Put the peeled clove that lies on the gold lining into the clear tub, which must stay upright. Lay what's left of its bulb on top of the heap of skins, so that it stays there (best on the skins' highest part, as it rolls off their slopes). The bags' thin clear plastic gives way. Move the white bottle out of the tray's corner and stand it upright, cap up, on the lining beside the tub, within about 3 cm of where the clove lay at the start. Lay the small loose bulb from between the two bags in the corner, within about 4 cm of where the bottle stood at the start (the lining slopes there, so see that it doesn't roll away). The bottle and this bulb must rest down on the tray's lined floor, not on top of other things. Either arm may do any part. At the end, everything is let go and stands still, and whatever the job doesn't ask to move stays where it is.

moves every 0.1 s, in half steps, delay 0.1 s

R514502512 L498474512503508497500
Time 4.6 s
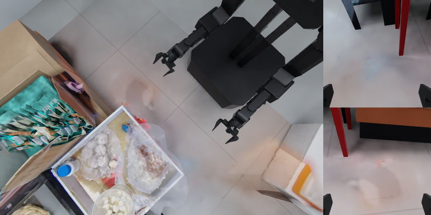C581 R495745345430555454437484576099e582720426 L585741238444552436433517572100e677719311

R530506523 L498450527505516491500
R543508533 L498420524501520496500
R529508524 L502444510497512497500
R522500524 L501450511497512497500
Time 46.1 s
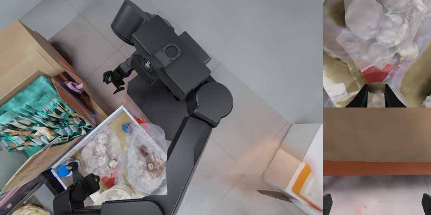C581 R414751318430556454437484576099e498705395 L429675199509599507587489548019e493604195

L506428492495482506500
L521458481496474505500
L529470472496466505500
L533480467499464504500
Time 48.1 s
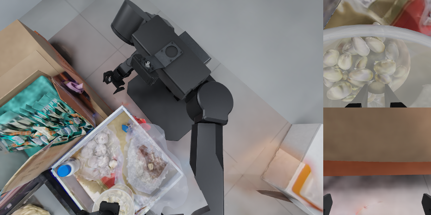C581 R414751318430556454437484576099e498705395 L450680171499600501512499599019e524605183

L490498502
L492500504
L492502504
L492502504
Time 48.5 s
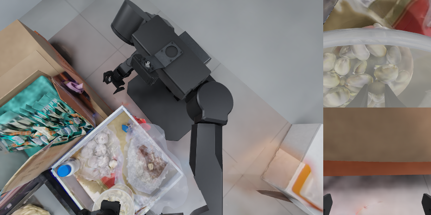C581 R414751318430556454437484576099e498705395 L450682171498600501512499599019e523606183

L492498504
L492494504
L492494504
L493494505
L493494505
L493494505
L495494503
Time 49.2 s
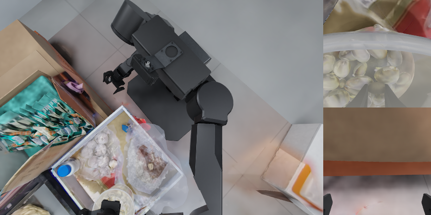C581 R414751318430556454437484576099e498705395 L450683171497600501512499599019e523607183

L495496503
L496496502
L497496503
hold
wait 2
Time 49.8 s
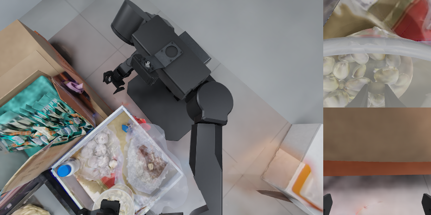C581 R414751318430556454437484576099e498705395 L449683172497600501512499599019e523607183

hold
hold
L498500499500500500515
L500500500500500500515
L498500499500500500510
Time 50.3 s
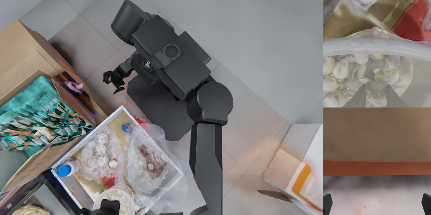C581 R414751318430556454437484576099e498705395 L449682172497600501512499599032e523607183

hold
hold
hold
hold
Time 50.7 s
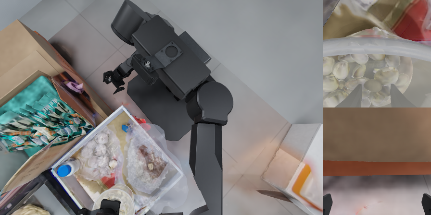C581 R414751318430556454437484576099e498705395 L449682172497600501512499599033e524606183

L500464500502492501500
L500426500502484501500
L481404507501482506500
L469408518502480507500
L453450534503480503507
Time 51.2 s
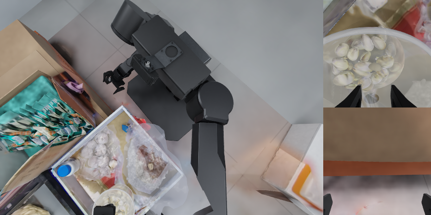C581 R414751318430556454437484576099e498705395 L448667171496600502497498600033e523601184

L438474547503482503507
L438488550504484501500
L443492543503484503506
L438498542503482503506
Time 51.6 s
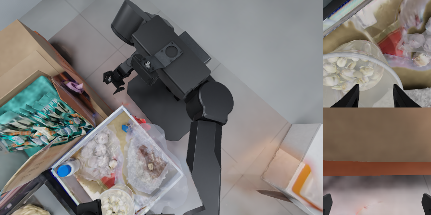C581 R414751318431556454437484576099e498705395 L437664180494600503482496598041e516598188

L434500544504482501500
L457502529503492500500
L460506529503490500506
L452506530504480501506
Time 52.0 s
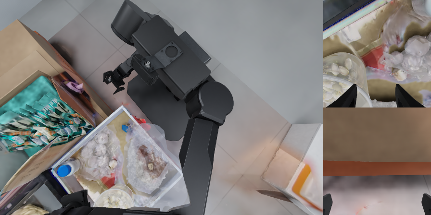C581 R414751318430556454437484576099e498705395 L427662186492600504471494595047e506597191

L434504544504482501500
L455506535503492500500
L458506528502488501506
L451504527504478501506
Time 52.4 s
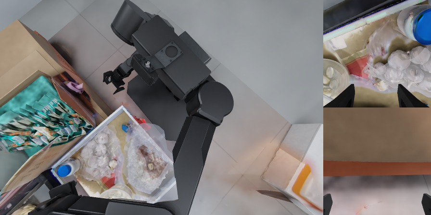C581 R414751318430556454437484576099e498705395 L418662192491599505460492591052e497597196

L434504544504482501500
L452506536502492501500e457522517
L461508528504488501506e464528512
L462510520506478502506
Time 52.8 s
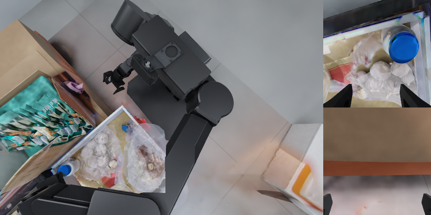C581 R414751318430556454437484576099e498705395 L408662199489599505450490586057e488599200

L456508528504482501500
L458504535504490501500
L475506518503492500500
L485514506503490500500e486524501
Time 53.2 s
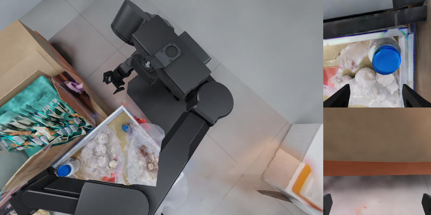C581 R414751318431556454437484576099e498705395 L401662204488599506443488581060e483602203

L488520505503488500500e488530498
L487526513504490501500
L487520515503494500500
L487514513503494500500
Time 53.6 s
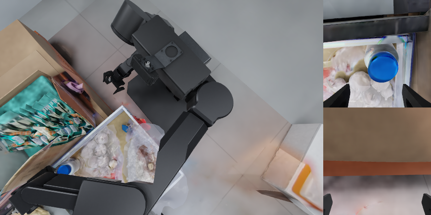C581 R414751318431556454437484576099e498705395 L399665204487599506437487577060e480605204

L488516511503492500500
L490518512503492500500
L492516509503494500500
L495510509
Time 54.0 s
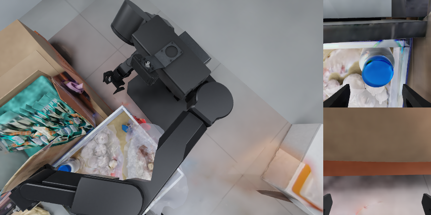C581 R414751318431556454437484576099e498705395 L397667205486599506433486573060e479606205

L498508506
L499508504
L499508504
L499508504
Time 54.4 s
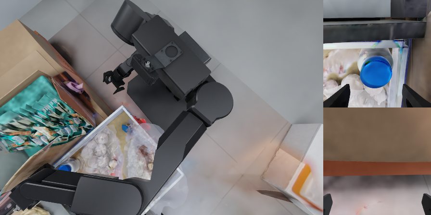C581 R414751318431556454437484576099e498705395 L397667206486599506433486573060e478606205

L499506504
L497504503
L499502502
hold
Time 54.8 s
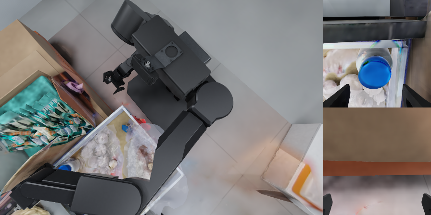C581 R414751318431556454437484576099e498705395 L397667206486599506433486573060e478607205

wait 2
L502518501
L502532504
L505540507
L506532508
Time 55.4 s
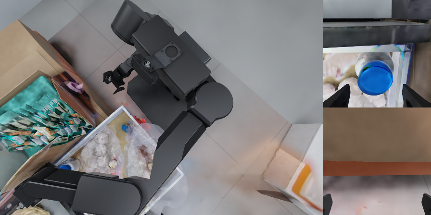C581 R414751318431556454437484576099e498705395 L397672206486599506432486572060e478609205

L505518504
L503514503e503522490
L503516500e502524491
L502520501
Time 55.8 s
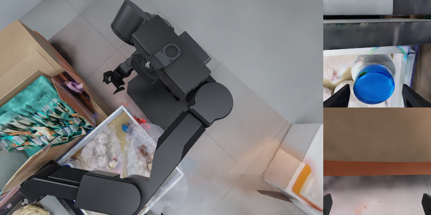C581 R414751318431556454437484576099e498705395 L396676207486599506433486572060e477613204

L503516500
L501512498
L503510497
L503506497
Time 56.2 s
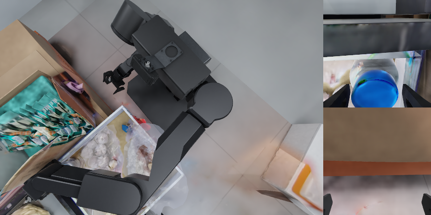C581 R414751318431556454437484576099e498705395 L396678207486599507432486572060e477615204

hold
L501498496
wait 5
L500498500500500500491
L500498500500500500491
L501500498500500500482
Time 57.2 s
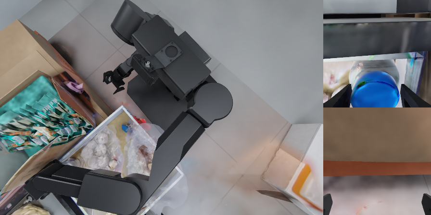C581 R414751318431556454437484576099e498705395 L397679208486599507433486572051e477615204

L500500500500500500482
L500500500500500500482
L500502500500500500482
L500502500500500500491
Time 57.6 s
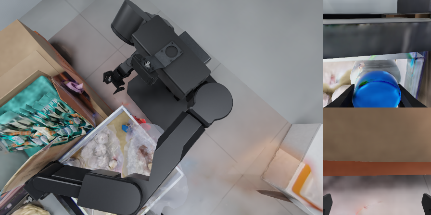C581 R414751318431556454437484576099e498705395 L397679207486599507432486572047e477615203

L500502500500500500491
L500500500500500500491
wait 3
L500496500
L501492498
L501482498
L504468498
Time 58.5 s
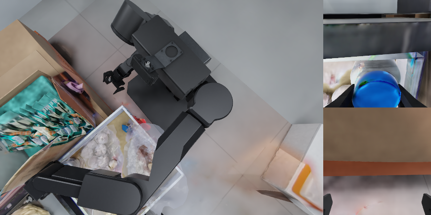C581 R414751318431556454437484576099e498705395 L397678207487599507432486572047e477614203

L509446492497516500490
L514432486494532501490
L528448469490534499490
L536470460490534499490
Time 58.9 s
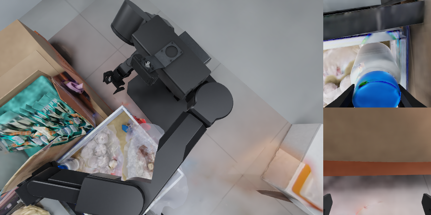C581 R414751318431556454437484576099e498705395 L399668207488599509448486585047e481609202

L545490459493534496490
L545494462493532496490e537472484
L545490462493532496490e537466487
L547486459490534497490
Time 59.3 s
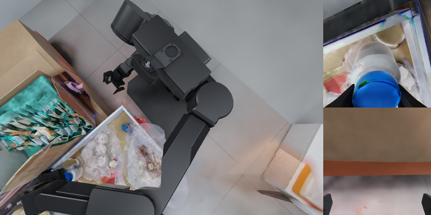C581 R414751318431556454437484576099e498705395 L407667202493599508473490596046e488605198

L548492454491534498490
L553498455493532496490
L547496459493532496490e536474491
L544494466493534496490e529468496
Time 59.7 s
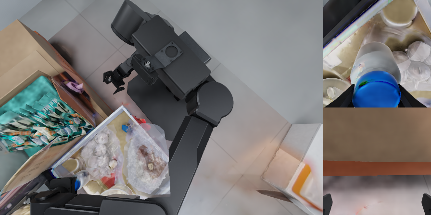C581 R414751318431556454437484576099e498705395 L416667195496600505501495600046e495603194

L526490475493516499490
L523496475494516501490
L528500476494528498490
L521498478497516497490e509484502
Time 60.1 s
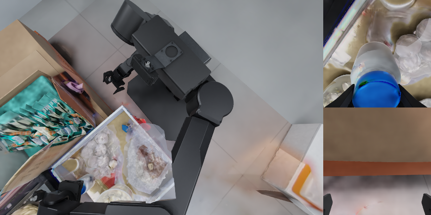C581 R414751318431556454437484576099e498705395 L421667193498600503521498598046e498600194

L515504479496508499490e503484505
L513504482494508498490
L510506488496508499490
L510508488497508500490
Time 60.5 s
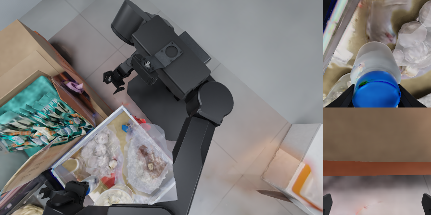C581 R414751318431556454437484576099e498705395 L423668191499600501529499596046e499599194

L513510487497508500490
L516514484496506499490
L516514490498506499490
L512510492
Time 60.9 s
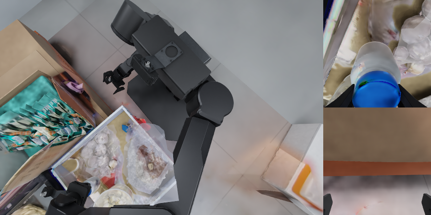C581 R414751318431556454437484576099e498705395 L425669190498600500535501594046e500599193

L508508491
L506506492
L506506492
L506506492
L506506492
L505506494
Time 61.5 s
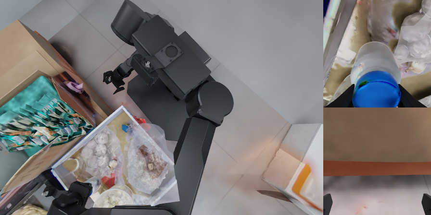C581 R414751318431556454437484576099e498705395 L425669189498600500535501594046e501599193

L503504497
hold
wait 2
L506520499497498497490
L510534501494496498490
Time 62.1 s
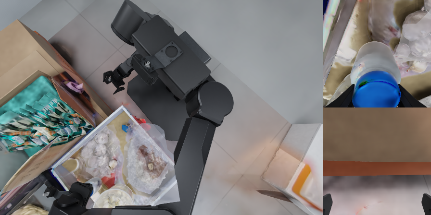C581 R414751318431556454437484576099e498705395 L426670189499600499534501594046e501599192

L510534506
L509528508498502496490
L505522504
L505520504498498499490
